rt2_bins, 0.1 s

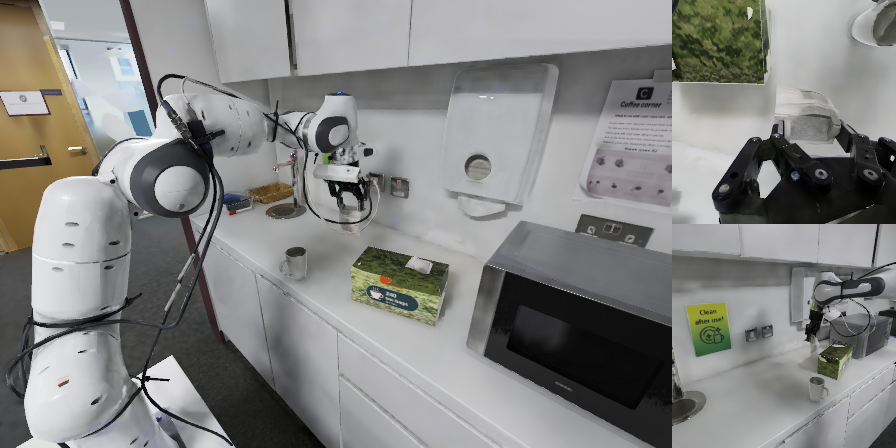R 708 20 242, 17 3 -98, -28 96 -2, 64. Camera 54 -540 587, 65 63 -42, 68 -73 -3

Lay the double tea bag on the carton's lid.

0 118 110 128 128 128 128 184
